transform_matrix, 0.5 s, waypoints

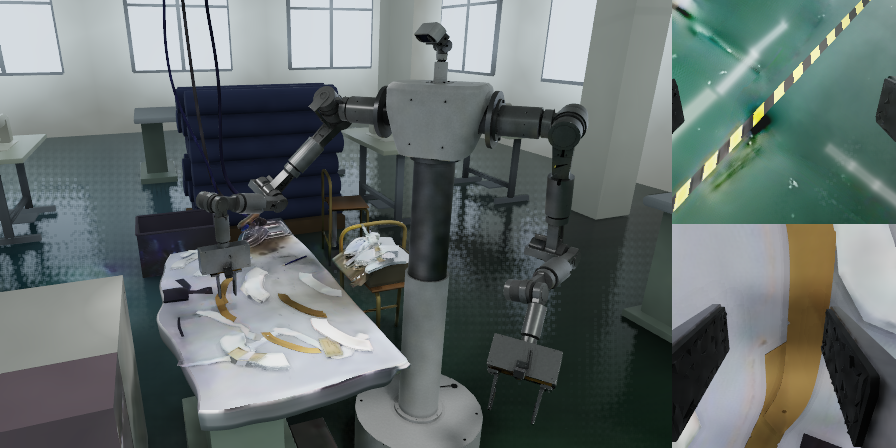R 462 -547 61, 0 0 -100, 83 -56 0, 44. L 538 419 25, 71 -1 -70, 0 -100 1, 94. Base. Head -50 50. Camera 1618 550 877, -81 -47 -34, -50 87 0
right matrix: 0.559 0.829 0.004 0.462 0.829 -0.559 0.000 -0.547 0.003 0.003 -1.000 0.061; gripper: 0.044
left matrix: 0.704 -0.003 0.710 0.538 0.002 -1.000 -0.006 0.419 0.710 0.006 -0.704 0.025; gripper: 0.094
base: 0.000 0.000 0.000
head: -0.871 0.872

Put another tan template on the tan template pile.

right matrix: 0.599 0.801 0.004 0.474 0.801 -0.599 -0.002 -0.570 0.001 0.004 -1.000 0.028
left matrix: 0.706 -0.004 0.709 0.538 0.002 -1.000 -0.007 0.419 0.709 0.006 -0.706 0.025
